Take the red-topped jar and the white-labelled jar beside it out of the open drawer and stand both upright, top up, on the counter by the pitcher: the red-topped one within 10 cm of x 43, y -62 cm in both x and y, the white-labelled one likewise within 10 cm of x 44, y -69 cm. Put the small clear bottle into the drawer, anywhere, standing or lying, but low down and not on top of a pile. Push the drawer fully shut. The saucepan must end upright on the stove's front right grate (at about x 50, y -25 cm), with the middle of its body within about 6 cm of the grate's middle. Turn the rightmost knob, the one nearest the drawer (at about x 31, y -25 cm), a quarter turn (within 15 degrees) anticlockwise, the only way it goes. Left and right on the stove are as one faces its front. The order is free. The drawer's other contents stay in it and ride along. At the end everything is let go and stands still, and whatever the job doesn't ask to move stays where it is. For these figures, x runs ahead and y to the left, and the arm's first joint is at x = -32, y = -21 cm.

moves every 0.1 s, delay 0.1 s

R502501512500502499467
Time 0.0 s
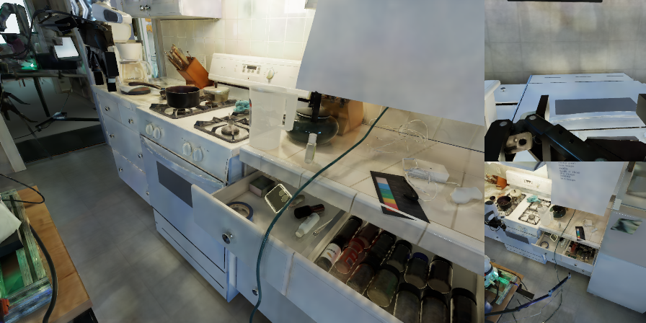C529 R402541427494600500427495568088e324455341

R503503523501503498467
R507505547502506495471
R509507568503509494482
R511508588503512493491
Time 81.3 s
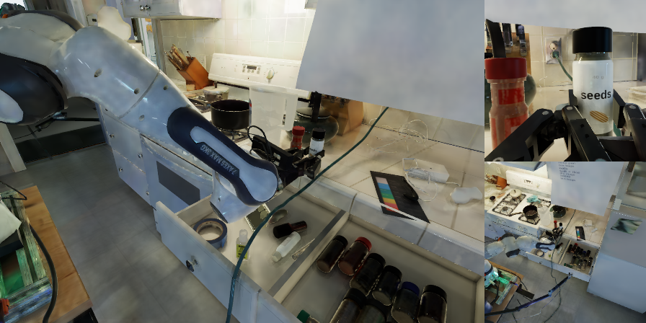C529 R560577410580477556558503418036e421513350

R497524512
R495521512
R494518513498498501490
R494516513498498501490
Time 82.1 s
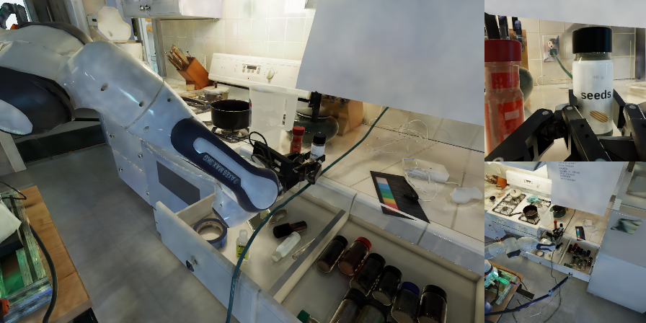C529 R561580411580476555557503418036e422518350

R495511508497499501490
R497507503
R499503499
R499503498
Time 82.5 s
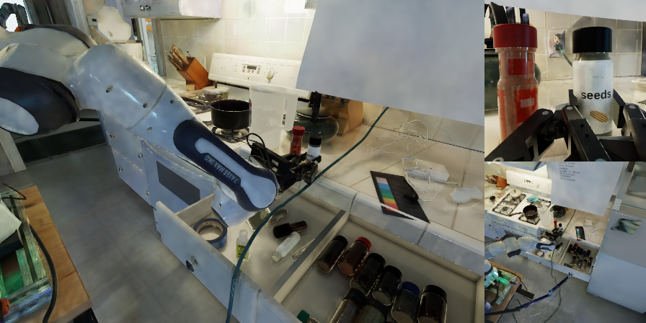C529 R560583414579477556558502419036e423518352

R499503498
R499503498
R499503498
R499503498
R499503498
R499502499
R499502500
R499502500
R499502500500500502518
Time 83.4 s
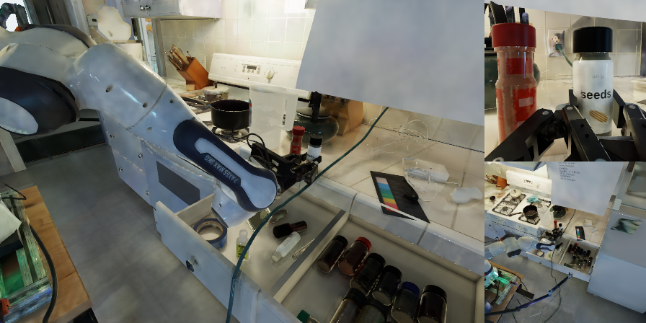C529 R560583413579477556558501419035e423518352

R499502500500500502518
R499502500500500501518
R499497501501499500510
R499493503
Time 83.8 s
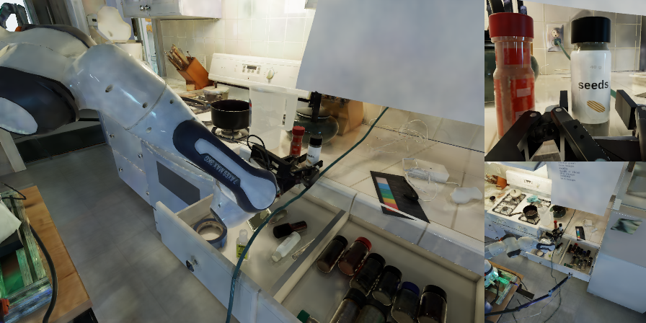C529 R560585412580480556558501418053e423518352

R499493503
R499493503
R499494503
R499495502
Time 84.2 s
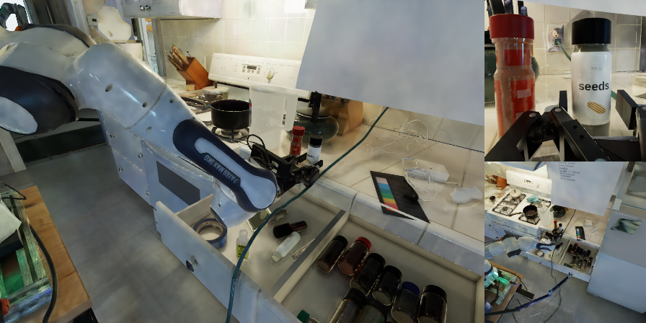C529 R560584413580480556558501418053e423518352

R499496501
R500497500
R491495494
R482492487
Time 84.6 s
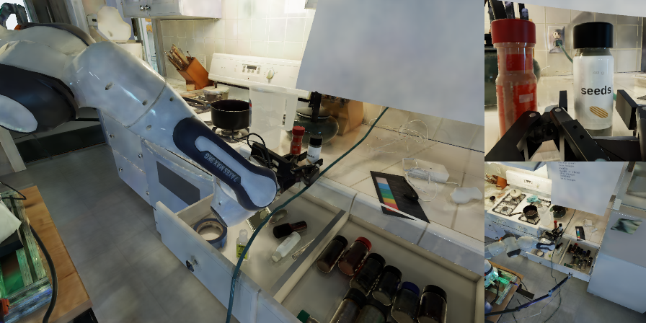C529 R560584413580479557558502419053e422517351

R470490478
R461487470499500500500
R450489466495499504500
R441490466490498508500
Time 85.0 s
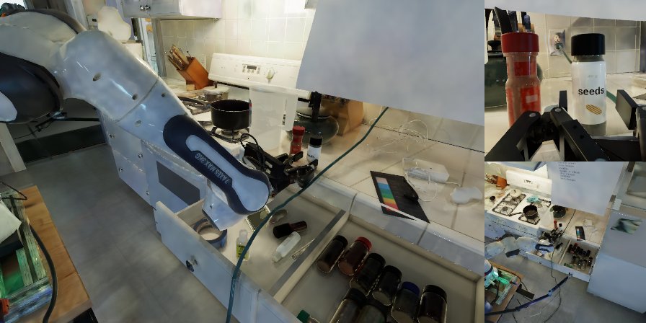C529 R553582408580479557559504419053e420510348

R428492465484496513500
R418493463480494517500
R412497460478493520460
R409498457479493521460
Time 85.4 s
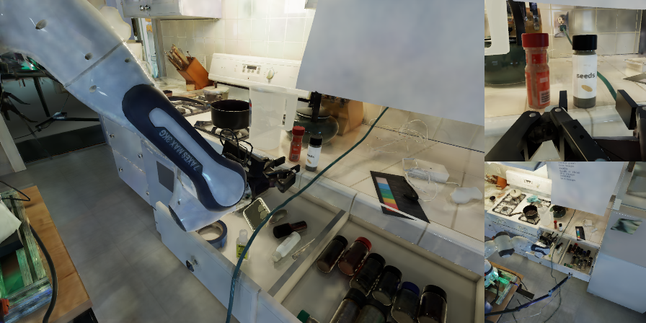C529 R536582398579496561561502421051e411493342

R407500453480494521460
R407503452481494520461
R407505451482494518471
R409506450483495517481
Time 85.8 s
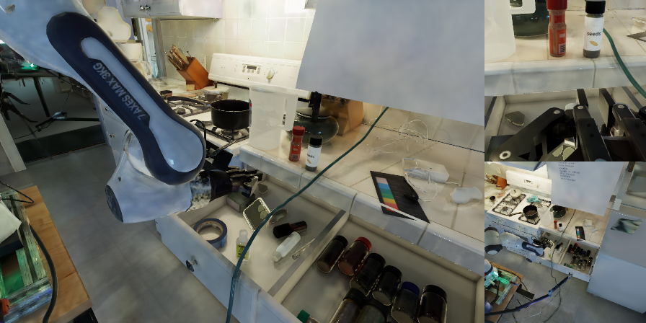C529 R511584384573524564566500425014e395473343

R412506450484495516491
R414506451484495516500
R418505452484495515500
R421504453484495515500
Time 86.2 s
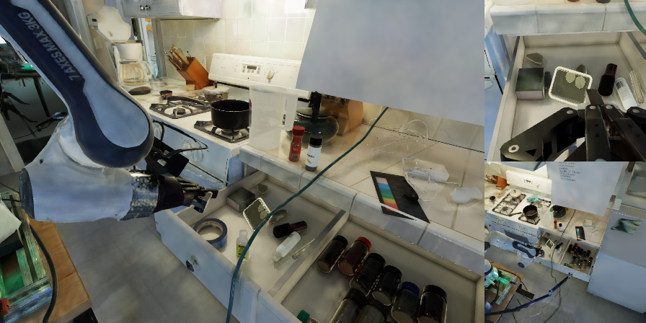C529 R484589368563546562569501428000e380461347

R433510459486495512500
R443516465488496510500
R460531475491497507500
R473545482493497505500
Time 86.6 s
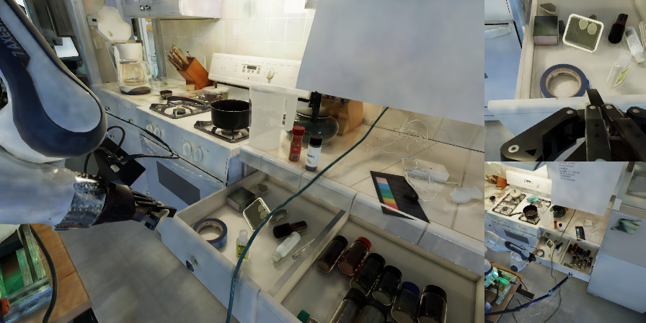C529 R462594356554562557571502430000e369456349

R488556490495496502500
R499566493496496500500
R511564498497497499500
R521559500497498498500
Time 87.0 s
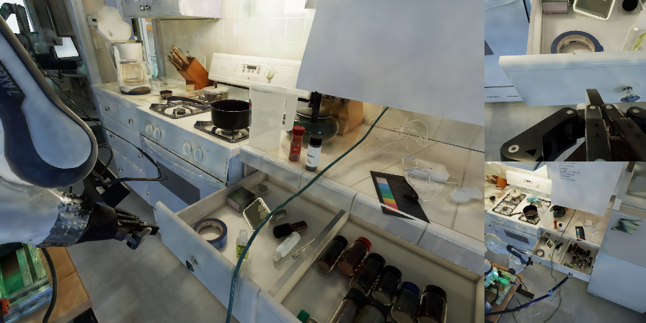C529 R452607354550566556572504431000e374459346

R531544506497498497500
R538532512497498497500
R541520518496497497500
R543512522496497497500
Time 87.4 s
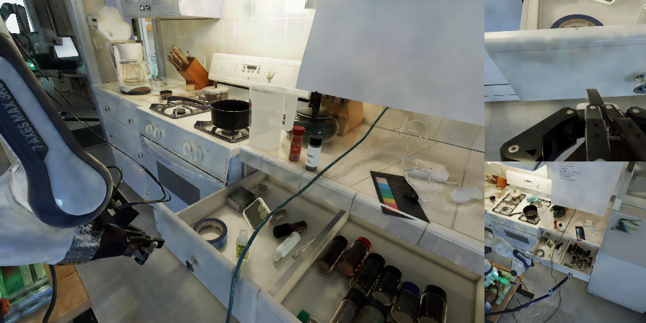C529 R455618356550566556572505430000e385466340

R543508524497497497500
R541506524497497497500
R545507528498498497500e524516510
R550507534499499497500
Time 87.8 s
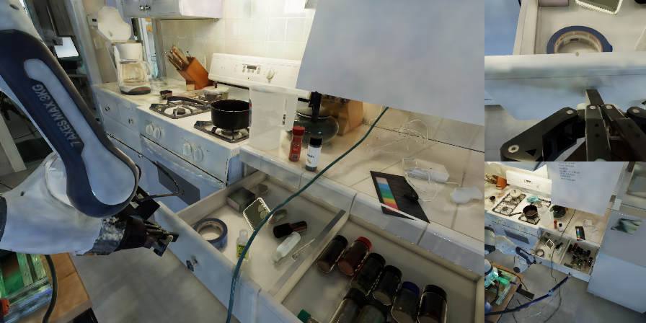C529 R461619363550566556573503431000e389468342

R562506548501499495500
R571506558502498495500
R577506565503498494500
R580506568504499494500
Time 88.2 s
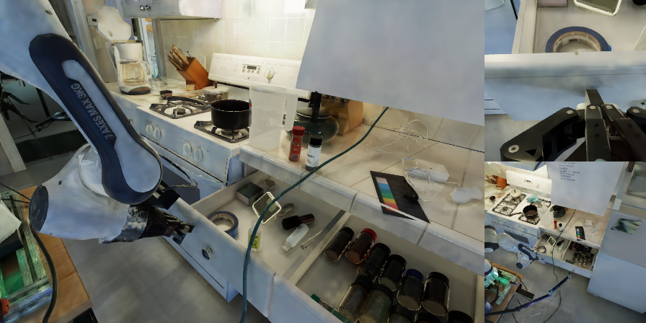C529 R471619373551565556573502431000e394471346

R581505569505499494500
R581505569505500494500
R580506568504500494500
R579506567504501494500
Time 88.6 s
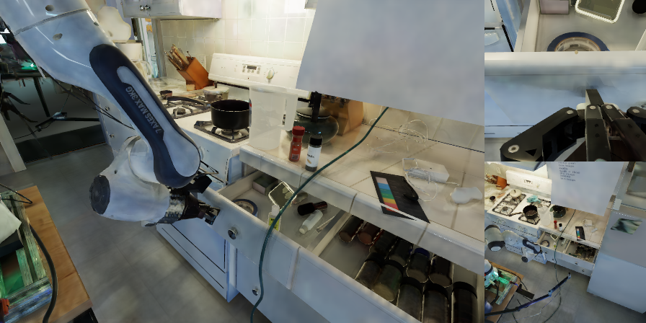C529 R488619390553560560574502433000e402477351

R574506562504501495500
R569506557504501495500e532543524
R560506548503501496500e527539521
R552507539502501497500
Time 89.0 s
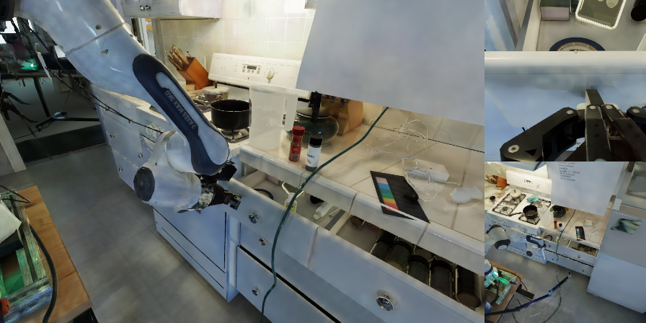C529 R503619407555556562574501433000e409485356

R545507532501502498500
R540508527501502498500
R538508525
R536508524
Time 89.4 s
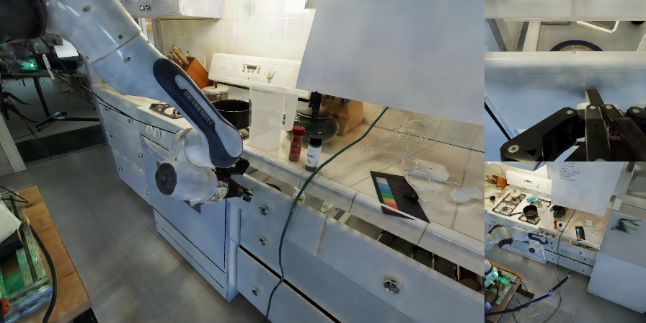C529 R511619415556554563574502433000e412490360

R533507522
R531507521
R528507519
R526507518
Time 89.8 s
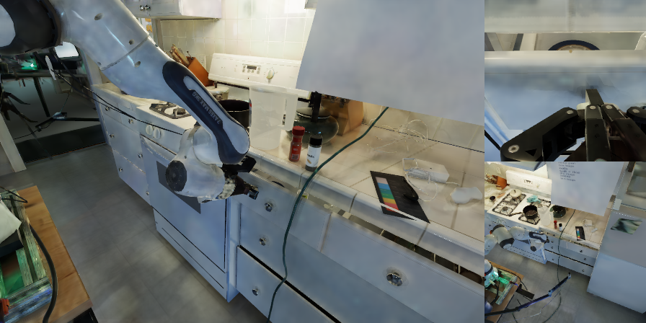C529 R516619419556553563574502433000e414494362

R525506517
R524506517
R523506517
R523506517
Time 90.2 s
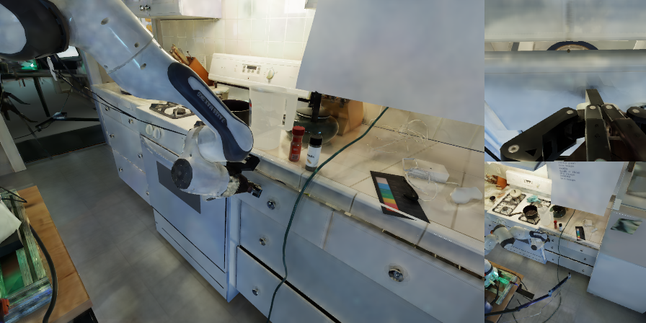C529 R519619421557553563574502432000e415496364

R523506517
R523506517
R523506517
R523506517
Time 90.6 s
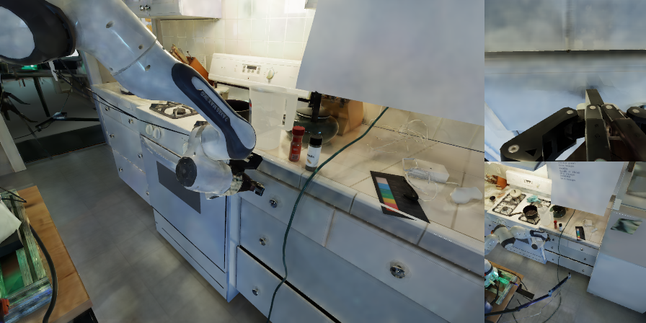C529 R521619423557553563573502432000e416497365

R520506515
R518506513
R516506511
R515506509
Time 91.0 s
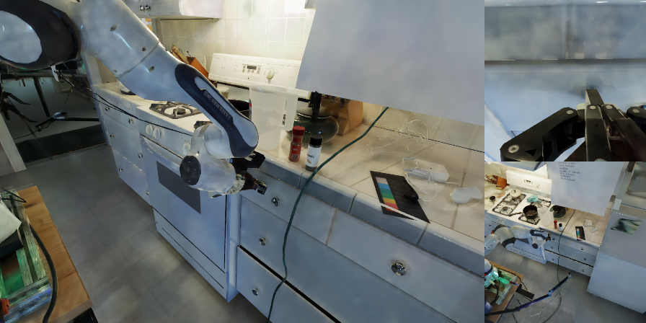C529 R523619425557553563573502432000e416499366

R514506509
R514506509
R513504509
R513501508
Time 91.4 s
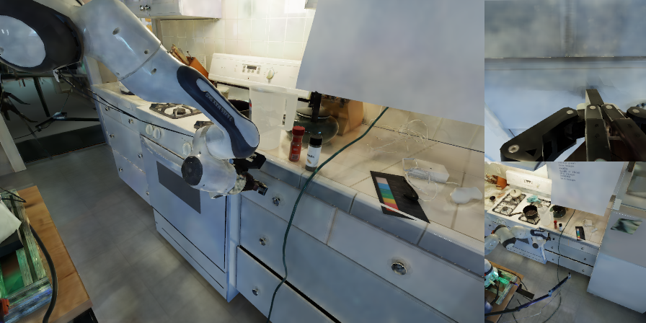C529 R523621426556554562573502432000e417500367

R511497506
R509494503
R508491504
R508490504
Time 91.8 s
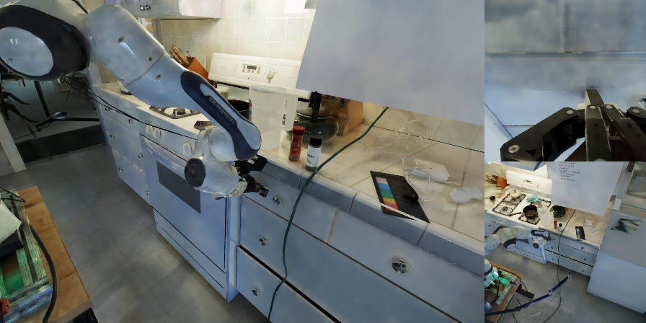C529 R524623426556555562573501432000e418503367

R508489504
R508489504
R508489504
R508489504
R508489504
R508489504
R499487498503500497500
R491485492504500496500
R474481479506500493500
R457476465508500491500
R440472458509500490500
R430467456509500489500
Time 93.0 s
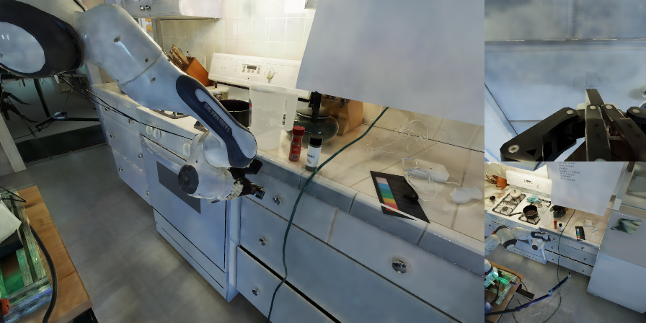C529 R520624424557550565574503433000e417500364

R421464473508501489540
R415464491508501489540
R413466513507501489536
R414468527506501490527
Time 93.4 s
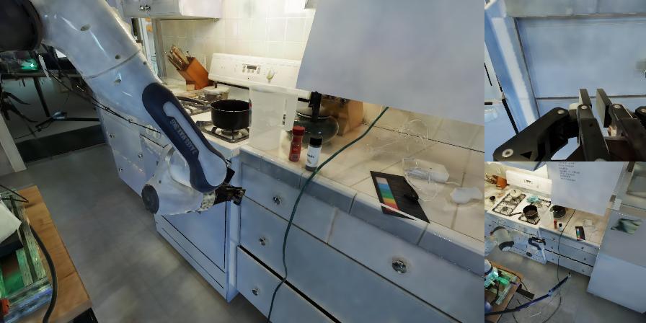C529 R501620420560539569574504433018e413491356

R418470534505502490517e474464513
R422472535504503490507e477469517
R426474534503503490500
R428475534502503490500
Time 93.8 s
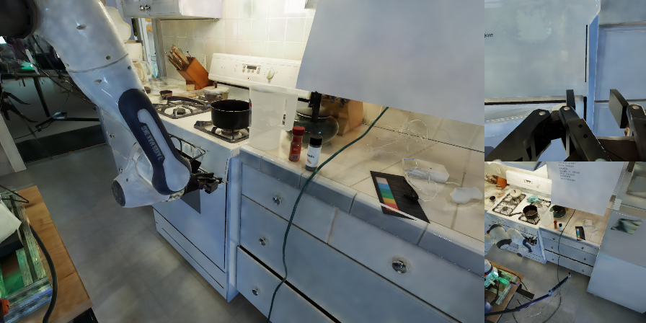C529 R478617435561530573575506434040e410486359

R434476530502503490500
R439478526501504490500
R450480518501504490500
R458483513500505491500e498497503
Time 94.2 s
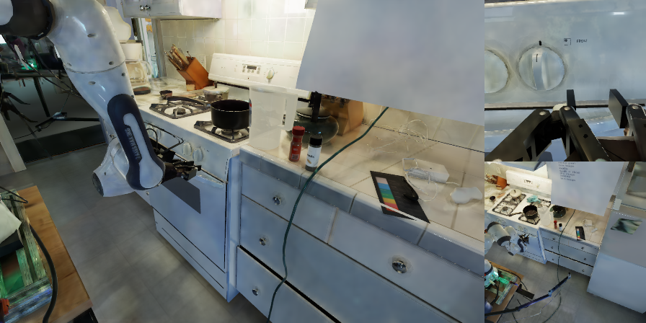C529 R458614451562523575576506436040e409485365

R470487505499505492500e501500495
R479490498499506493500
R491492489498506494500
R499494482498506494500
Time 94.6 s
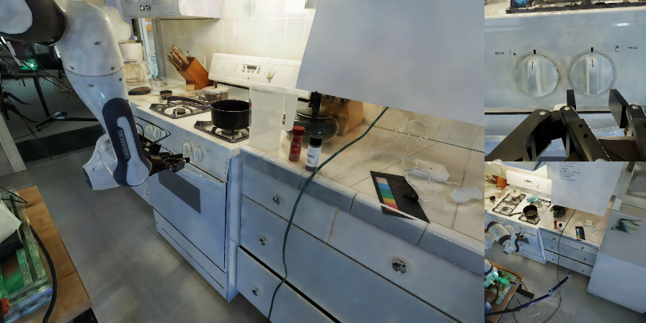C529 R447611460562519576577505437040e409486368

R503494479497506495500
R504493478497506495500
R504493479497506495500
R503492480497505495500
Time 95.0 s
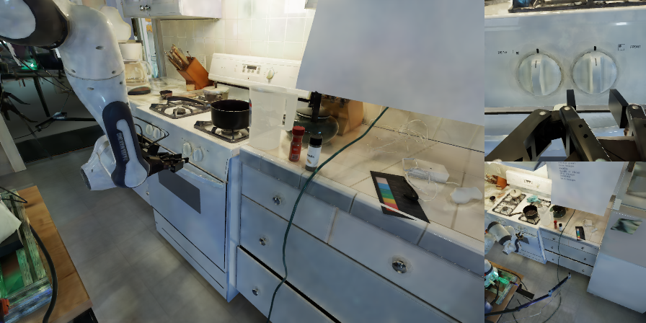C529 R446611460563518576576505436040e410488367

R501494482497505496500
R500494487498503497500
R499495493
R500495498
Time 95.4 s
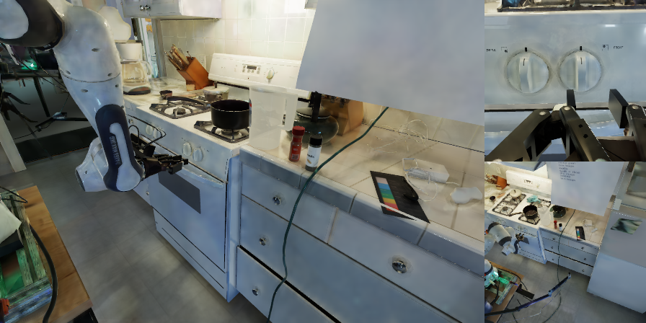C529 R447611455567517572573501432040e410487365

R500495501
R501496502
R500499502
R499501502
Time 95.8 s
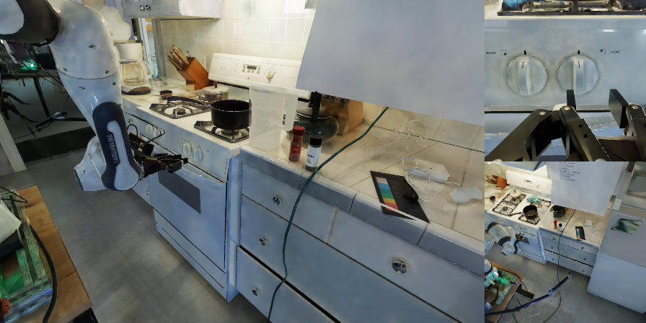C529 R447609454567517572573500432040e409486365

R499503502
R499503502
R499503502
R499503502
R500503502
R500503501
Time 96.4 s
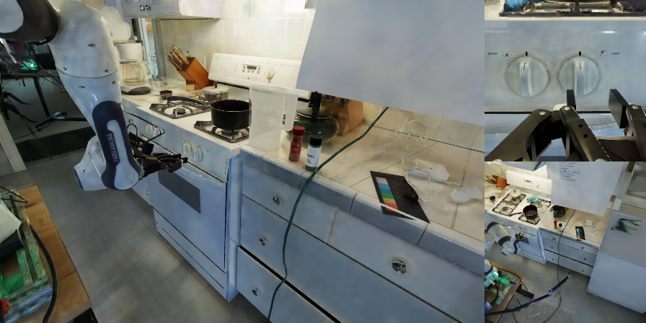C529 R447609455567517572574499432040e409486365

R501503500
R502503500
R502503499
R502503500
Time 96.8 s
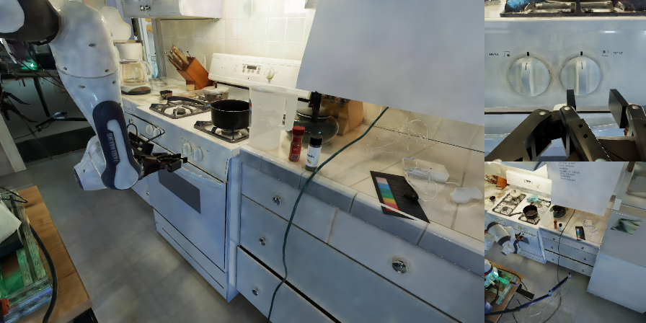C529 R447609455567517573574500432040e409486365

R502502500
R501502501
R501501501
R501501501
hold
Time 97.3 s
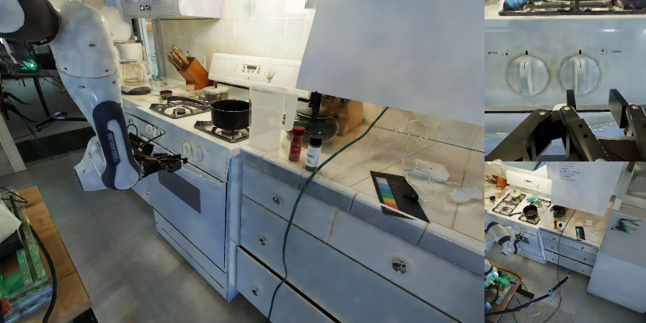C529 R447609455567517572574500432040e409486365

hold
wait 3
R505502507
R510503514
R515504520
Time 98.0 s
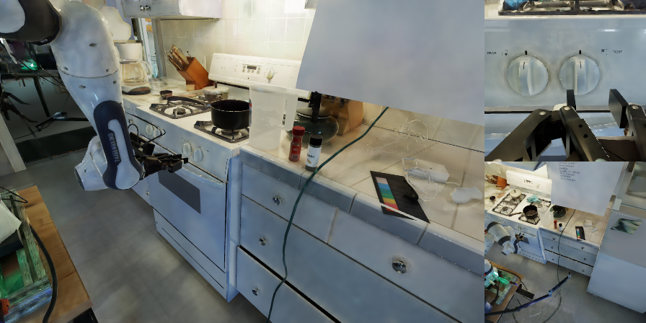C529 R448610455567517573574500432040e409486366

R518505524e512518495
R516506522e514520490
R514505518
R513505513
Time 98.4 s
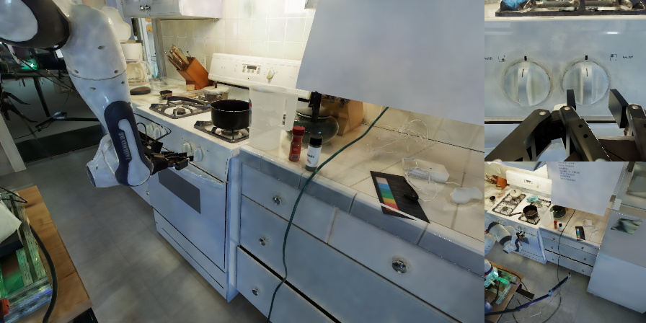C529 R452610462566517574575501433040e411489367

R512504510
R512503509e513520477
R511502509e513521475
R509500505
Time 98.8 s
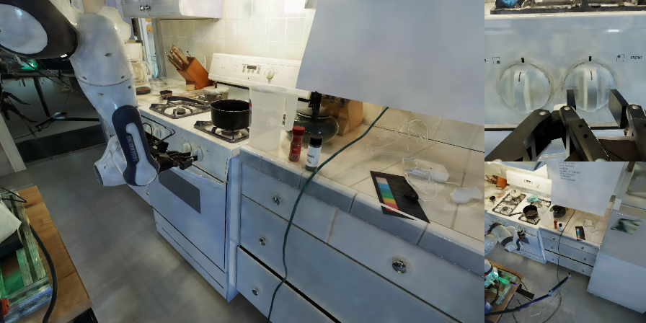C529 R454612465565518574574502433040e413492367

R507500502
R504499500499501498460
R501497501499500498460
R501496501499500498465
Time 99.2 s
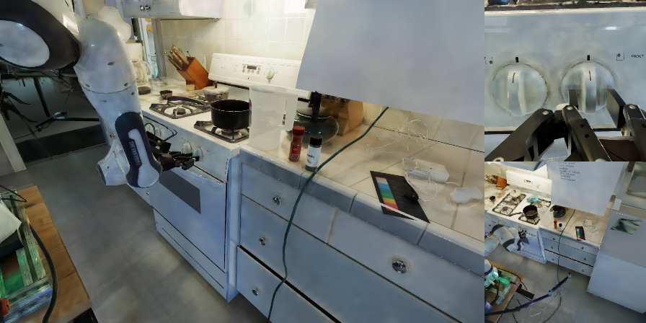C529 R456613466566518572573502432030e415495364

R501495500499500498475
R501496499500500498485
R501497499500500499489
R501497499500500499489
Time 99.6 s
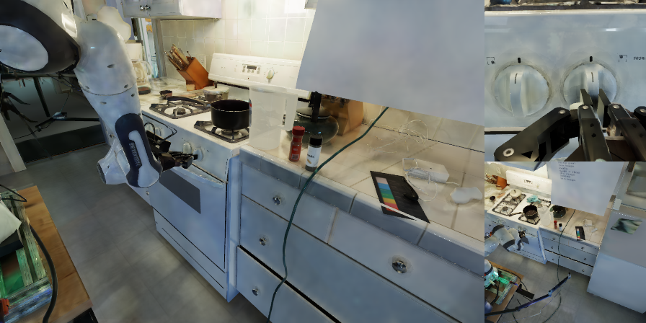C529 R456613466566519572574501432011e415496362

R501497499500500499489
R501497499
R501497499
R501497499
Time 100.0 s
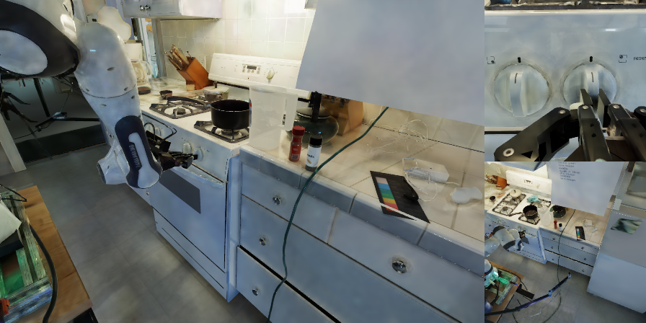C529 R456613466567519572574500432011e416497361

R501497499
R501497499495498493490
R501497499489497487490
R501497499482495479490
R501497499477493474490e494490513
R501497499473492470490e492488517
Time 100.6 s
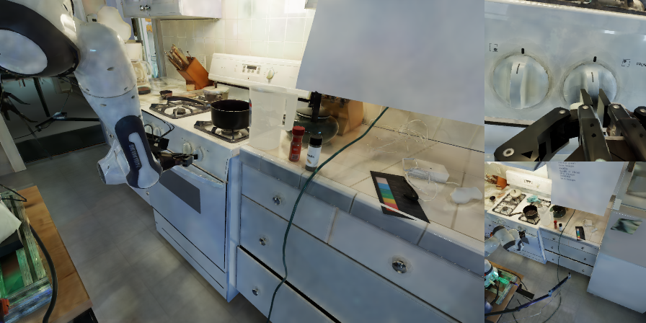C529 R456613466566519572575484436011e416496361

R501497500471492468490
R500497500470492467490
R500497500470492467490
R499497501470492467490e489485526
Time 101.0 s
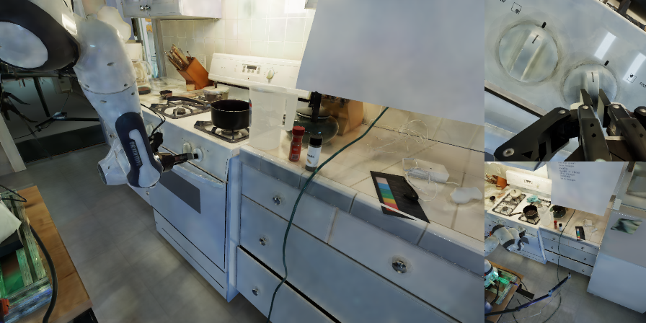C529 R457612466566519573568445452011e415495364

R499497501470493467490e489486523
R499497501470493467490
R498498502470493467490
R498498502471494468490
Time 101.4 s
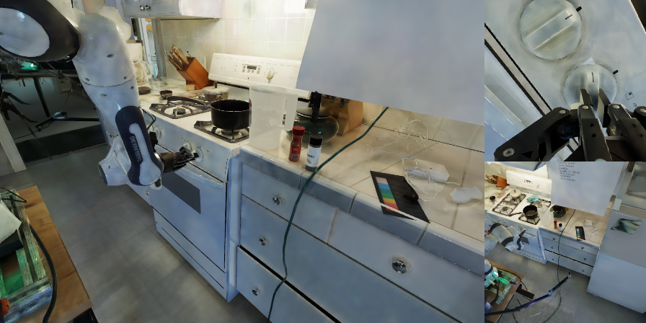C529 R457612466566519573548415478011e413492367

R497498502472494470490e490490521
R497499502477495476490e494494514
R497499502482496481490
R497500503489498488490
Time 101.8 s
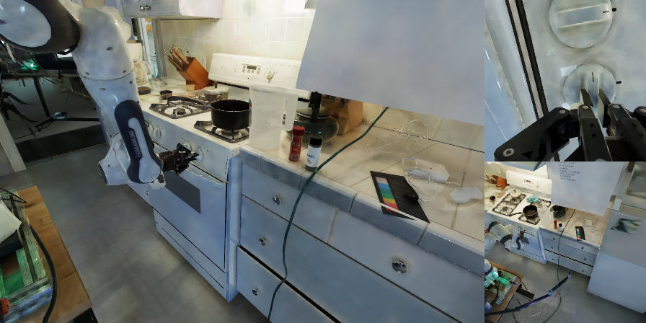C529 R457611466566519573523403504011e411490371

R496500503493499493490
R496500503496500496490
R496500503497501498490
R496500503
